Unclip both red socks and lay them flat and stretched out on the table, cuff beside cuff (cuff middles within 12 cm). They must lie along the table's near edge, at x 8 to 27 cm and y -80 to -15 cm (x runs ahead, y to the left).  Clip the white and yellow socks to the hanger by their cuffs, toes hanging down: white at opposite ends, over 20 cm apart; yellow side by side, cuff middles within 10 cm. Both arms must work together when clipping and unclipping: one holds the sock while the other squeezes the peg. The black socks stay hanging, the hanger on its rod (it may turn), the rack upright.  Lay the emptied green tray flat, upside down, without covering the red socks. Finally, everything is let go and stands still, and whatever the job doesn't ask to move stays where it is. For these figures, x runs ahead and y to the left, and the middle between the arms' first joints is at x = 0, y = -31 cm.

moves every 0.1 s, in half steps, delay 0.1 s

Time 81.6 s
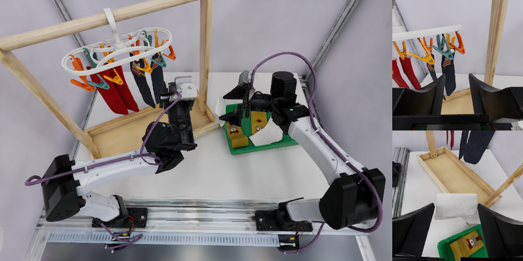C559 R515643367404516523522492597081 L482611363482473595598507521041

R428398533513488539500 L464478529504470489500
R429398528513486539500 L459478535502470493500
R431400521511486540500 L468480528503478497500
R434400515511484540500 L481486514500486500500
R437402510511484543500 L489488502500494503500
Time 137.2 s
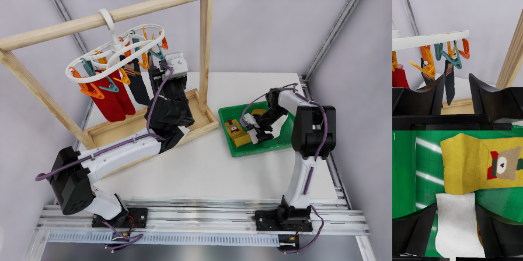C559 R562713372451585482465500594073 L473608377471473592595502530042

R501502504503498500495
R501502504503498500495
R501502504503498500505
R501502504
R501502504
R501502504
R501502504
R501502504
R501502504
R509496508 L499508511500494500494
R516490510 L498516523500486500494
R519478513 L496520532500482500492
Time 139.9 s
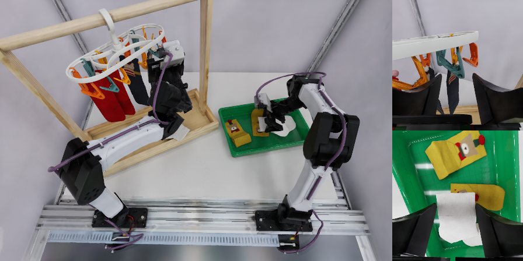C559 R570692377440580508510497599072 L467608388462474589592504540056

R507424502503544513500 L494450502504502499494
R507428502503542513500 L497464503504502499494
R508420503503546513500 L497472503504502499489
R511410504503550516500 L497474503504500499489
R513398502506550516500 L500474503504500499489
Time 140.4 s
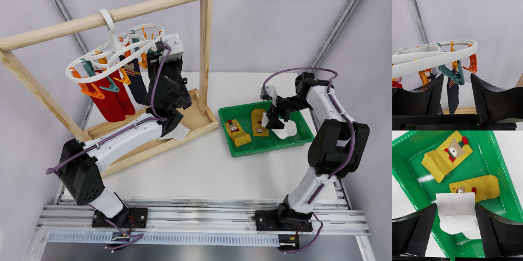C559 R571686378439577521531499595072 L467605388463474589592504540046

R513394502507548518500 L501474504503500497489
R510392502509544516500 L501476504503500497489
R507392499509538516500 L501480504503500497489
R506382500512536516500 L501486504503500500489
R510368502514534517500 L502488506503500500489
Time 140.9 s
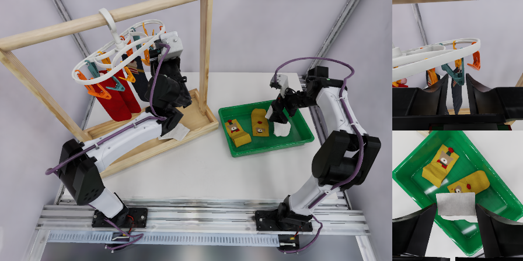C559 R574673379441572537554502584072 L467603388462474589592502540026

R510370505517530514500 L502488506503500500489
R508360506520528511500 L502488506503500500489
R506366500518526511500 L501490504503502500489
R506370498516526512500 L501496504501502502489
R505394493514520509500 L500500503500500500490
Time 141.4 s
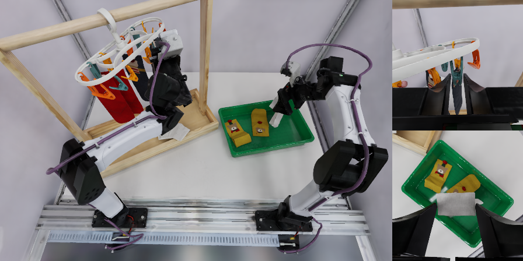C559 R576659382443566549565500576072 L467602388462473589592502539020

R504404486511518509500 L500500503500500500494
R501410486509516508500 L498500501500500500494
R502410487511516506500 L498500501500500500494
R502412487512514505500 L498500501500500500504
R503418485512514505500
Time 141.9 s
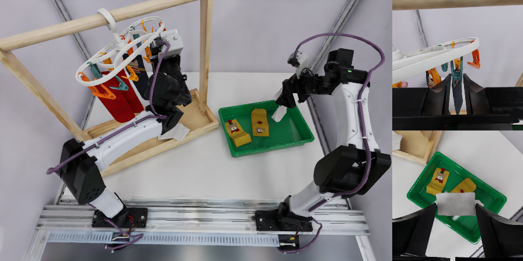C559 R576651383445563555571501570072 L467602388463473589592502539019

R504422483512512505500
R504420483512512505500
R504418486514512504500
R503418485514510504500
R500426484513508502500
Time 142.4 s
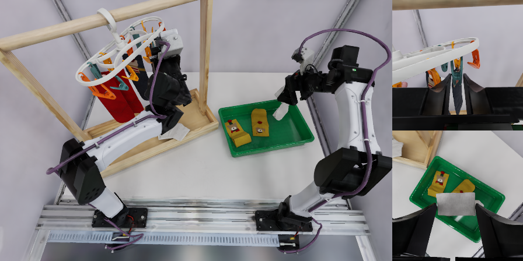C559 R577647383446561558574503567072 L467602388463473589592502539019

R500432482511508501500
R500438482511506501500
R500442482511506501500
R500442482513506499500
R498442483513506499500
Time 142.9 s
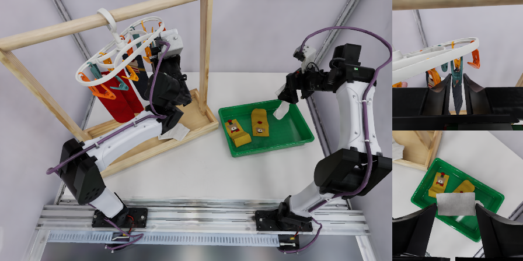C559 R577646383446561559575503566072 L467602388463473589592502539019

R500444484513504499500
R501460492509502498500
R503488497
R501512502
R500520503493500501500
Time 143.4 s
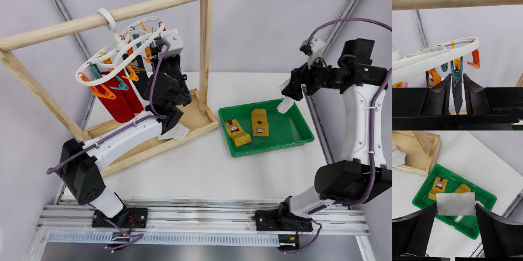C559 R577636380448556564576497564072 L467602388463473589592502539019

R501518504
R502518506
R502516506
R502516506
R501512504
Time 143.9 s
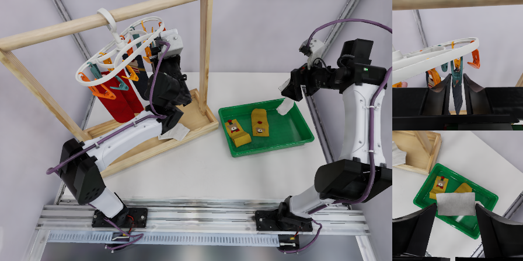C559 R577637381448557563576499564072 L467602388463473589592502539019

R501506502
hold
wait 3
R470500502504496510500 L502504490500506500500
R439496506506490519500 L506508482500510500500
R417486508511486525500 L505510475498514501500
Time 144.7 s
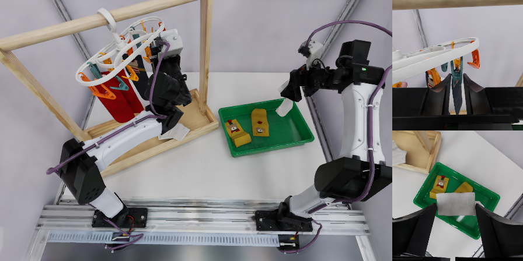C559 R577640381447558562577502564072 L467602388463473589592502539019

R397460510519482528500 L508514467498520501500
R390442508525480532500 L507514462498522501500
R396436505525480532500 L507514462500522500500
R396436503525478532500 L511516461500522500500
R396440503523478533500 L511518461500522500500
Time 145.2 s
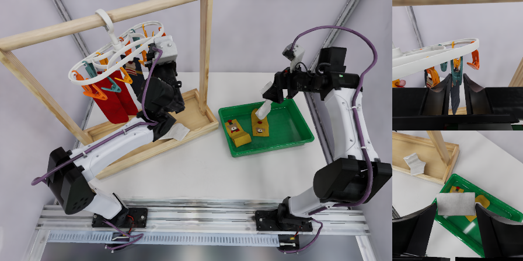C559 R560642382433548557569513571072 L466603384471473592595502531019

R402444500522478531500 L511520464498522501500
R400440497523476530500 L510520462498522501500
R398436496523474530500 L507518462498524501500
R411436492524478527500 L508518467498522501500
R409438489525476526500 L505518466497522503500
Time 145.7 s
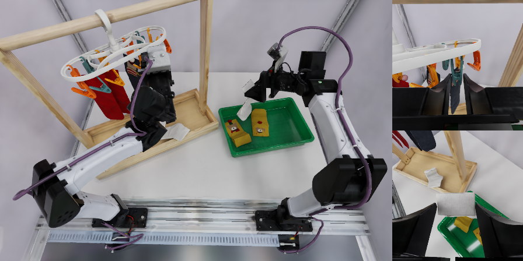C559 R543641383420534549557521579072 L466604379481472594598501520019

R407440488525474526500 L505518466497522503500
R423440487524478522500 L508520472497518503500
R417440484525476523500 L503520470497518503500
R416446486524476524500 L502522472497518503500
R431456488520480520500 L503524476497516503500
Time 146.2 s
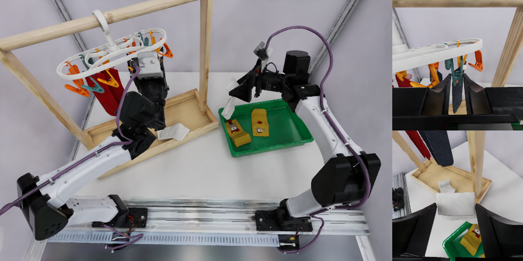C559 R526637382410519539543521588072 L465603373492472596600500509019

R424456486521478521500 L502524475497516503500
R421460489521478521500 L503524476495518504500
R409468487522476523500 L503526482495514504500
R402472485521474524500 L505526488497510505500
R406468483522476526500 L507528496497506505500
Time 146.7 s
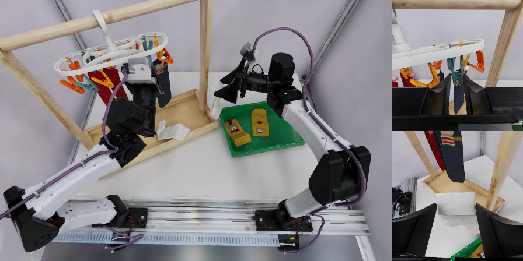C559 R511634379404506527527519594072 L464602369500471596600499500019

R412464481526478527500 L508530501495502504500
R415460478528480529500 L508530501495502504500
R415458476528482529500 L508528501495502504500
R418458473526484530500 L506526500497502505500
R420460472526486533500 L504516499
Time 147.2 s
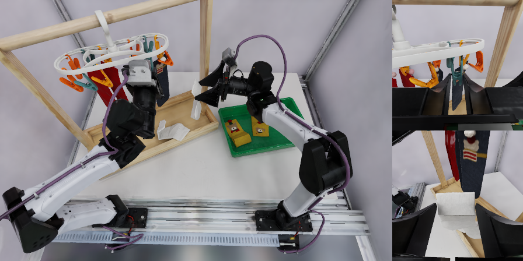C559 R495633376401493514513513598072 L465604369501473596600500499019

R424462471525488534500 L504508499
R427462474523492538500 L506504500
R431460472520496541500 L506502500
R433458471518498545500 L504502502
R440450480514502544500 L503502500
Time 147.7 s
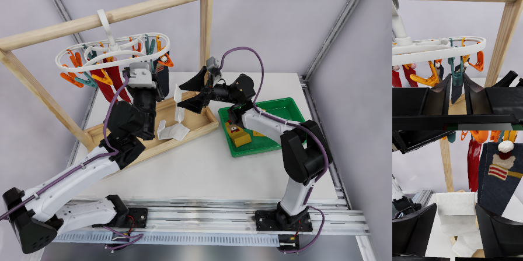C559 R479633369403475499499503600072 L464605369501473596600501499019

R445442492511504543500 L501502502
R452432502508508543500 L501504502
R458420507510510542500
R470422505509510537500 L501502502
R476426505506510534500
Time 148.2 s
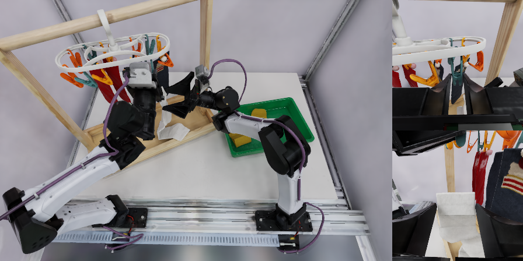C559 R469633367408462497497501600072 L464605369501473596600501499019

R480434507505508530500 L501504502
R481440509502508527500 L503502500
R483444504501508526500 L503502500
R487448503501508523500
R493444504503506524500
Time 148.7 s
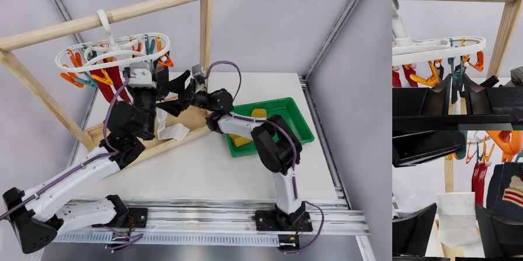C559 R464629367412453498498499600072 L464605369501473596600501499019

R495440504503506524500
R498440504503506524500
R500446503501506520500
R498450501502506517500
R498456501500506516500
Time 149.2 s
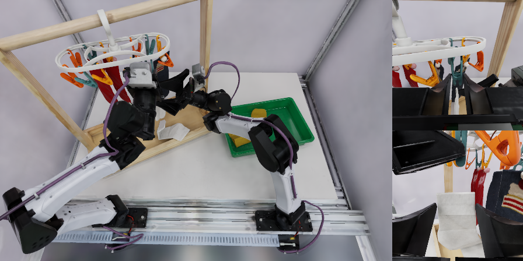C559 R464627367414450498499499600072 L464605369501473596600501499019

R500458503500504516500
R498458501502504514500
R498458501502504514500
R500464500501504513500
R500476500501504510500
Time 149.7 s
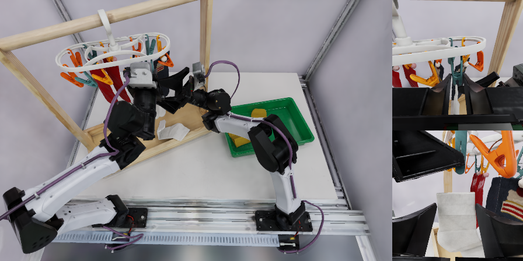C559 R464622367416445499500498600072 L465605369501473596600501499019

R501490502
R503496503
hold
hold
hold
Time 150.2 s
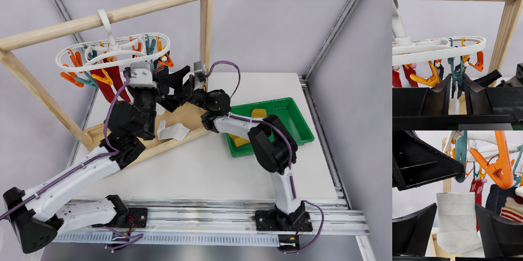C559 R464621368418443500501498600072 L465605369501473596600501499019

hold
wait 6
R500494497501498502500
R499488496500498506500
R500482494499498508500
R502478493499500511500
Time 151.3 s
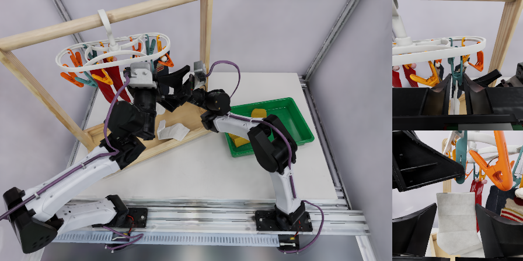C559 R464620368419442499501498600072 L465605369501473596600501499019

R502482496499500508500
R502486496498500507500
R499490496
R497494497
R497496497
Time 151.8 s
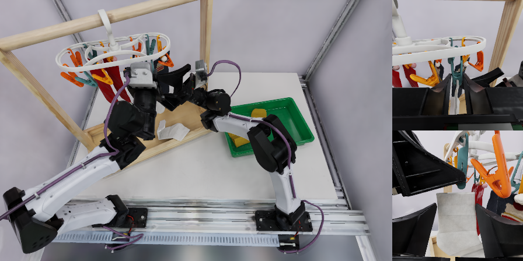C559 R464618367420440499501497600072 L465606369501473596600501499019

R499496498
R499496498
hold
hold
hold
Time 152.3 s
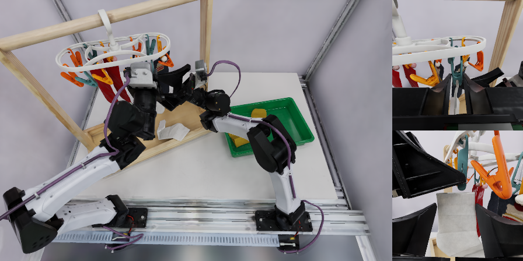C559 R464617367421439500501498600072 L465606369501473596600501499019

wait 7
R499498498
R499494498
R499490498
R500486500
R500484500
R500482500
R500482500
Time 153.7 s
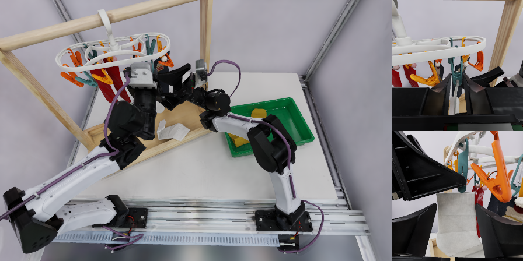C559 R464617367421438499501498600072 L465606369501473596600502499019

R500478500
R502478499
R503478497
R505480496
R503480495
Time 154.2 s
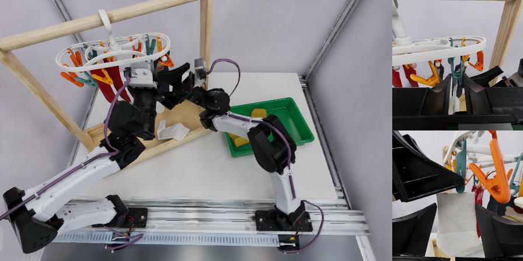C559 R464617368421439500501499600072 L465606369501473596600502499019

R503480495
R503480495
R503480495
R505480493
R505480493
R506482492
R506482492
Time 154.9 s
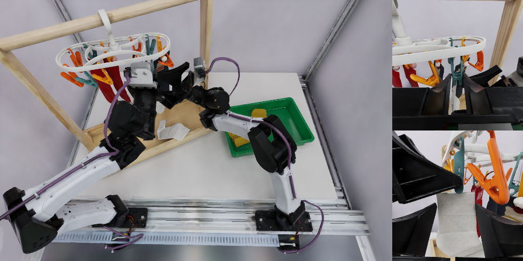C559 R463616368420440501501501600072 L465606369501473596600502499019

R506482492505500503500
R506484492507500505500
R506484492507500505500
R506486492507500505500
R506486492507500505500
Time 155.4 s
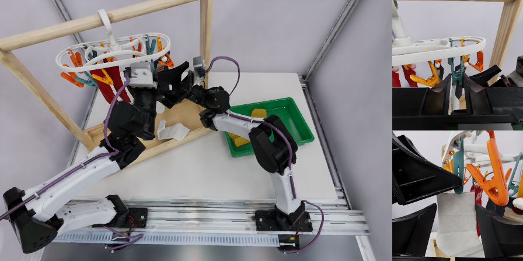C559 R463616368420440501501501600072 L465605369502473596600502499019

R506486492505500503500
R506486492505500503500
R506488492505500503500
R506488495505500503500
R506490495505500503500 L497504503
R505490493 L497504503
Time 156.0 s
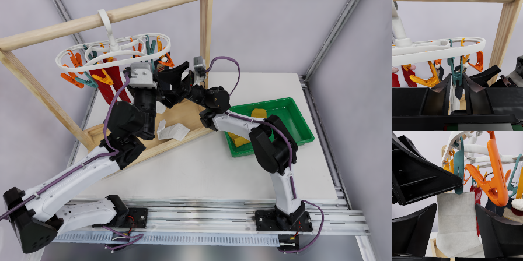C559 R463616368420440501501501600072 L465605369502472596600501498019

R506490495 L498504501
R505490496 L498504501
R505490496 L498504501
R505490496 L496504501
R503492497 L498504501
R504492499 L500500500
R503492497 L500494500
R504492499 L500490500
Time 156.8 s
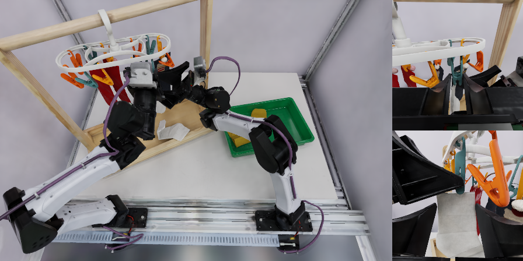C559 R463616367420440500500500600072 L465605369502472596600501498019

R503492497 L498484501
R504494499 L496486501
L493490501
L494494502
L494496502
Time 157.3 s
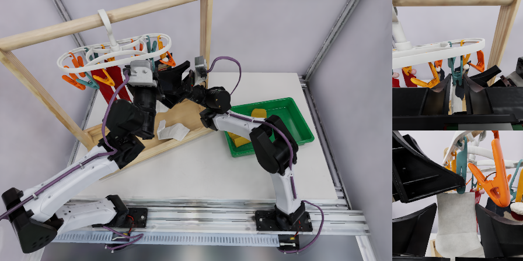C559 R464614367421439499500498600072 L466603369503473596600502497019

L494496502
L494496502
L494496502
L494496502
L494496502
L494496502
L494496502
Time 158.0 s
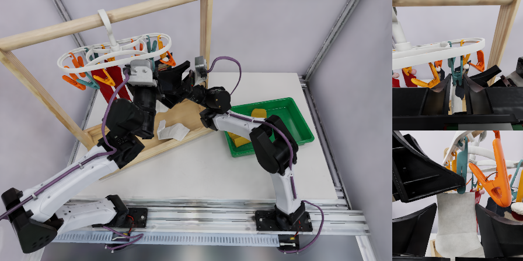C559 R464614367421439499500498600072 L466603369504473596600502497019

L493496501
L493496501
L494496500
L494496500
L494496500
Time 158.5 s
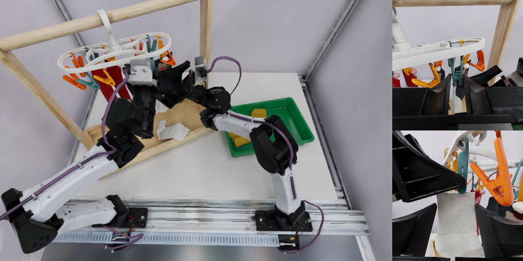C559 R464614367421439499500498600072 L465603369504473596600502497019

L494496500
L496496498
L496498498
L497498500
L497498500
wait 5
R497502503
R497504503
R497504503
R497504503
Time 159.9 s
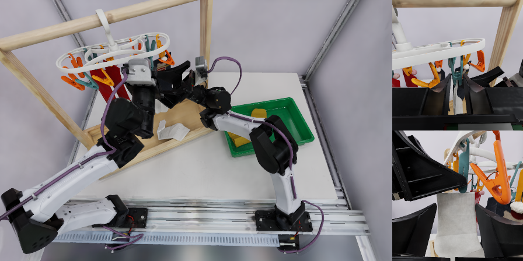C559 R464614366421439499500497600072 L465603369502473596600501498019

R497504505
R497504505
R497504505
R495506504
R495506504
R497506505
R497506505
R498506504 L503494500
R498506504 L503486500
R497506503 L502488496
R497508503 L502490493
R497510503 L502492493
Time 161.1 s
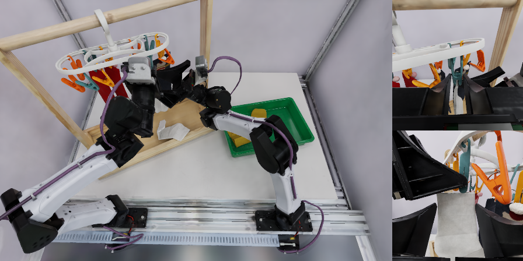C559 R464613366421438498501497600072 L465602369502473596600502498019

R498510504 L500492494
R498510504 L502492493
R498508504 L502492493
R498508504 L502492493
R498508504 L500492494
R497508503 L502492493
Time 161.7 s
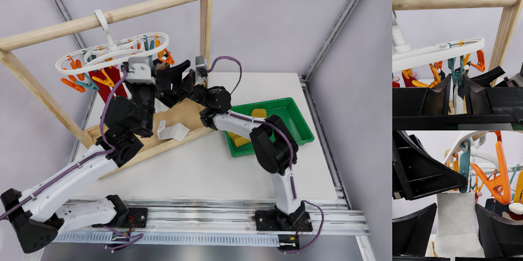C559 R464613366421439498500497600072 L464602369502474596600502498019

R497508503 L500492494
R497508503 L500492494
R498508504 L496492495
R500508503 L497492497
R500508503 L497492497
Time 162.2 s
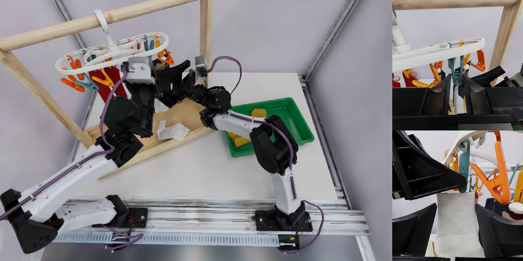C559 R464613367421439499500497600072 L464602369502474597600502499019

R498506501 L500492497
R498508501 L500492497
R497508500 L503490497
R497510500 L503488497505502496500
R496510498 L503488497505502496500
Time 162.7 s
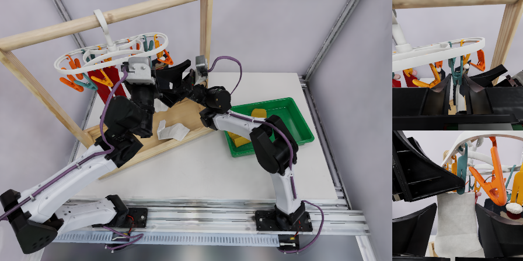C559 R464613367422438500501498600072 L464603369501475597600503500019

R497510497 L503488497
R497510497 L502490499
R497510500 L499492498
R499506498 L499494498
R499504498 L500494500
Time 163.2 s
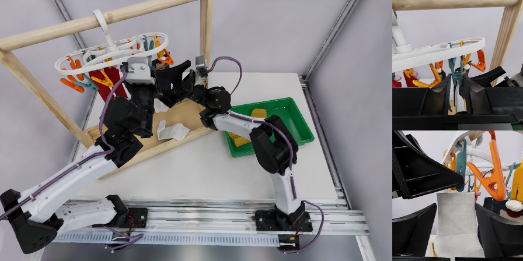C559 R464613367421438500501498600072 L464602369501474597600502499019

R497504497
R497504497
R497504497
hold
hold
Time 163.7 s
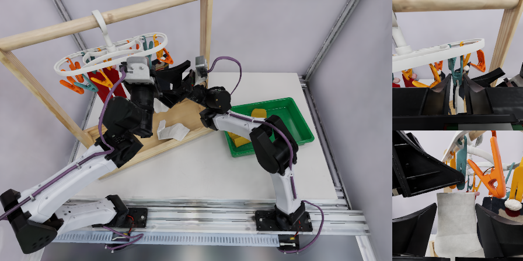C559 R464614367421439499501498600072 L464601368501473596600501499019

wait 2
L500504500
L500508500
L500510500
L500514500
L500520500
L501526502
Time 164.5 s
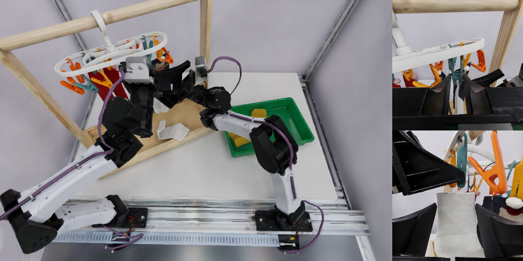C559 R464614367421439499501498600072 L464601368501472596600500499019

L501528502
L501530502
L501530502495500504500
L501530502494500505500
L501530502494500505500
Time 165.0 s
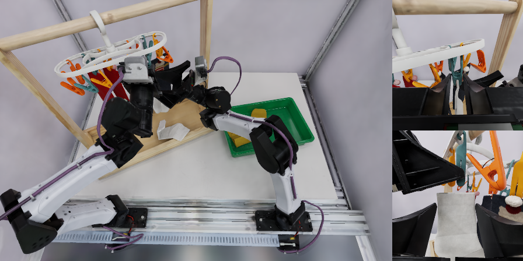C559 R464614367421439499501498600072 L464600368500471596600499499019

L501530502494500505500
L503530503494500505500
L504526505495500504500
L507520505495502504500
L507514505
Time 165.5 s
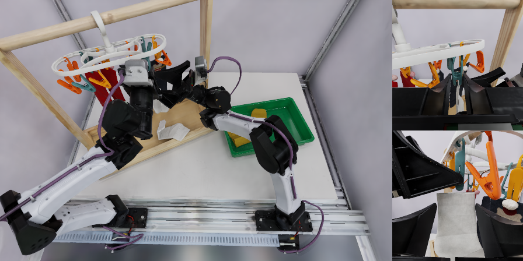C559 R464614367421439499501498600072 L463603368500472596600500500019

L505508503
L507506502
L507506502
L507506502
L505506503
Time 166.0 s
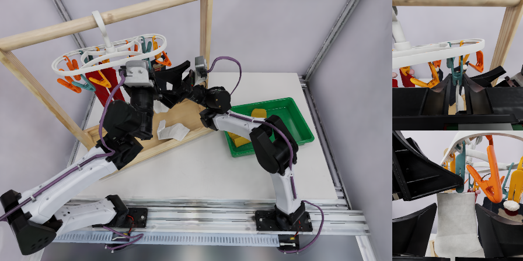C559 R464614367421439499501498600072 L463603368500473596600500500019

L505504503
L506502500
L506502500
L506500500
hold
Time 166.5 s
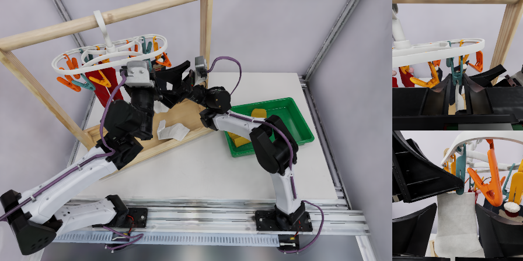C559 R464614367421439499501498600072 L463604368501474596600501499019

hold
hold
hold
hold
hold
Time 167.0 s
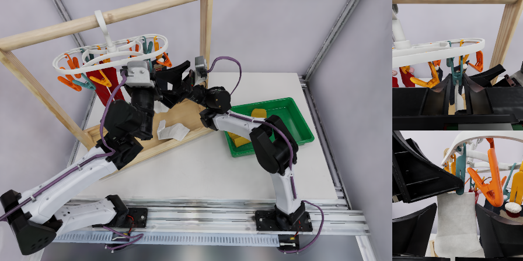C559 R464614367421439499501498600072 L464604368502474596600501499019

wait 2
L501502502
L500504500
L500508500
L500510500
L500512500
L500516500
L500514500
L500514500
L498510501
L498510501
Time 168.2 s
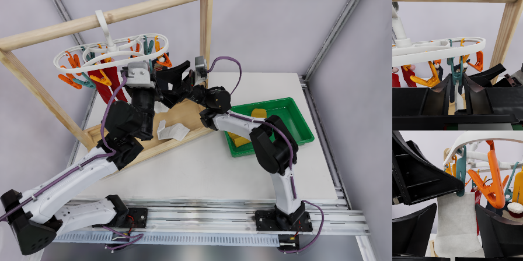C559 R464614367421439499501498600072 L464605368501473596600501499019

L500510500
L502510499
L502508499
L497506500
hold
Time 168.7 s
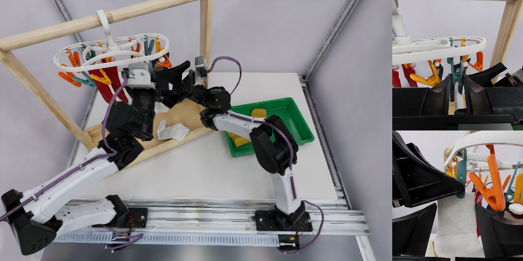C559 R464614367421439499501498600072 L464606369501473596600501499019

hold
hold
hold
hold
hold
